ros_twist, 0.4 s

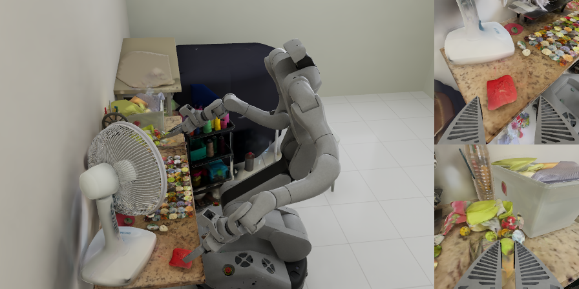R 396 -305 47, 77 -28 -57, -34 -94 0, 24. L 320 529 75, 49 -38 -78, -60 -80 1, 114. Base. Camera 365 1553 1238, -10 -82 -56, -99 12 0

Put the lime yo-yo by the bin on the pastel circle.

right_twist: {linear: {x: 0.014, y: 0.002, z: -0.051}, angular: {x: -0.02, y: -0.01, z: 0.01}}
right_gripper: {position: 0.019}
left_twist: {linear: {x: 0.036, y: 0.015, z: -0.018}, angular: {x: 0.02, y: 0.00, z: -0.07}}
left_gripper: {position: 0.114}
cmd_vel: {linear: {x: 0.000, y: 0.000}, angular: {z: 0.000}}
